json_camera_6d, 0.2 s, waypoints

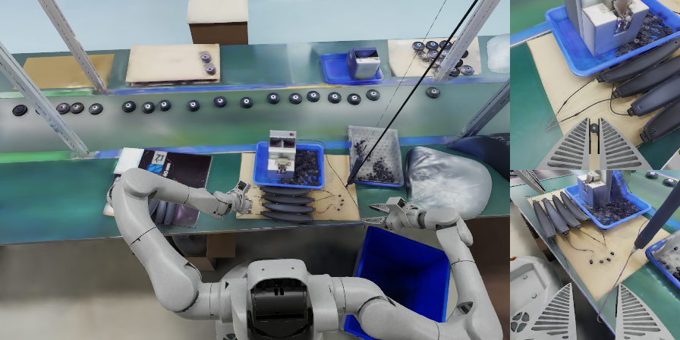R 474 184 1308, -49 5 87, 61 -70 38, 69. L -29 141 1411, 29 6 96, 84 46 -28, 12. Camera 1341, -2 -49 -87
{"right": {"position": [0.474, 0.184, 1.308], "rotation": [-0.625, -0.717, -0.309, 0.612, -0.695, 0.377], "gripper": 0.069}, "left": {"position": [-0.029, 0.141, 1.411], "rotation": [0.455, -0.887, -0.080, 0.843, 0.458, -0.281], "gripper": 0.012}}

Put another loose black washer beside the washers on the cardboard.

{"right": {"position": [0.474, 0.185, 1.308], "rotation": [-0.624, -0.718, -0.309, 0.612, -0.695, 0.378], "gripper": 0.070}, "left": {"position": [-0.031, 0.142, 1.414], "rotation": [0.449, -0.890, -0.085, 0.846, 0.454, -0.281], "gripper": 0.011}}
